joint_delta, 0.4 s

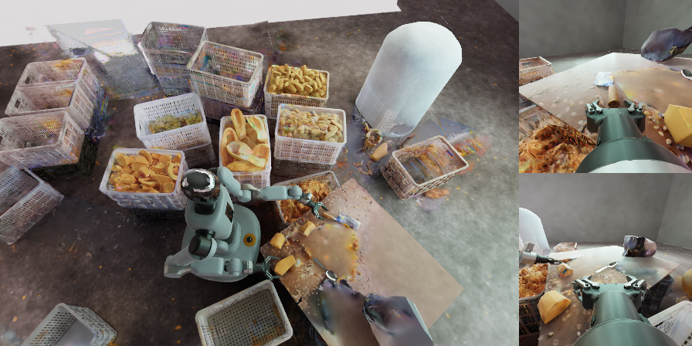R joints -104 79 32 127 8 -14 -5, 420 -198 142, 95 16 -28, 17 -99 0, 102. L joints 42 -82 -37 -63 10 20 32, 729 224 16, 83 -31 -47, -35 -94 0, 77. Camera 320 -502 1829, -5 49 -87, 99 11 0

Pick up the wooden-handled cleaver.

R500500500500500500500497 L499500503504500503503497
